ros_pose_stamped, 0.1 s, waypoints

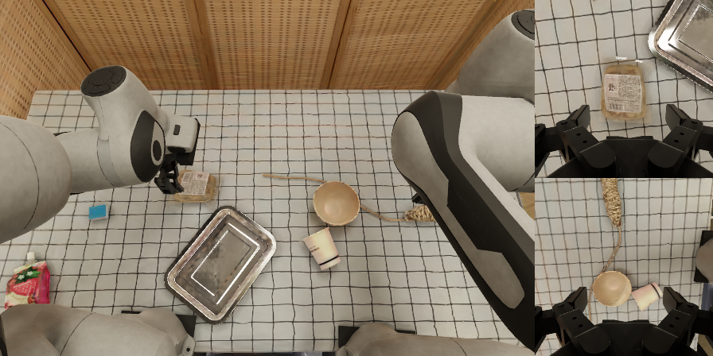R 319 -247 293, -5 0 -100, -100 -3 5, 85. L 368 219 128, -1 -14 -99, -100 2 0, 85. Camera 62 5 866, 38 2 -93, 7 -100 1
right_pose: {position: {x: 0.3194, y: -0.2474, z: 0.2935}, orientation: {x: 0.718, y: -0.696, z: -0.017, w: 0.019}}
right_gripper: {position: 0.0850}
left_pose: {position: {x: 0.3682, y: 0.2189, z: 0.1281}, orientation: {x: 0.698, y: -0.713, z: 0.047, w: 0.050}}
left_gripper: {position: 0.0849}

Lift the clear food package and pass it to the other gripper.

left_pose: {position: {x: 0.3746, y: 0.2133, z: 0.0881}, orientation: {x: 0.694, y: -0.716, z: 0.057, w: 0.059}}
